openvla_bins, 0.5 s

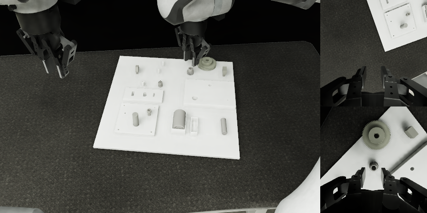R 96 -151 998, 2 68 74, 63 56 -53, 30. L -223 -85 689, 1 67 74, 90 32 -30, 27. Camera 706, -1 -67 -74

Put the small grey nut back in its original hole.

97 151 88 128 128 128 91 128 128 128 128 128 128 82
